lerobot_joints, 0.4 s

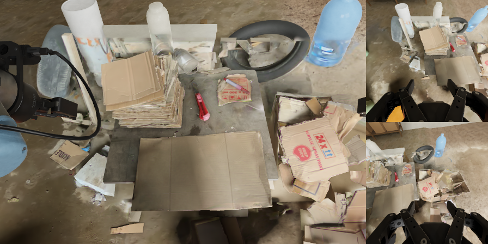R joints -62 -52 -115 -74 76 31, 388 -317 407, 54 0 -84, -9 -99 -6, 88. L joints -46 -54 -110 -84 72 40, 377 366 415, 48 1 -88, 1 -100 0, 87. Camera 0 6 864, 62 13 -77, 8 -99 -10
{"right_j1.pos": -61.7, "right_j2.pos": -52.3, "right_j3.pos": -115.5, "right_j4.pos": -73.8, "right_j5.pos": 76.5, "right_j6.pos": 31.2, "right_grip.pos": 100, "left_j1.pos": -46.2, "left_j2.pos": -53.8, "left_j3.pos": -110.3, "left_j4.pos": -84.3, "left_j5.pos": 72.2, "left_j6.pos": 39.5, "left_grip.pos": 100}

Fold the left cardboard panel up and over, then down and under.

{"right_j1.pos": -45.7, "right_j2.pos": -50.3, "right_j3.pos": -122.6, "right_j4.pos": -67.3, "right_j5.pos": 67.0, "right_j6.pos": 55.0, "right_grip.pos": 100, "left_j1.pos": -46.2, "left_j2.pos": -53.8, "left_j3.pos": -110.3, "left_j4.pos": -84.3, "left_j5.pos": 72.2, "left_j6.pos": 39.5, "left_grip.pos": 100}
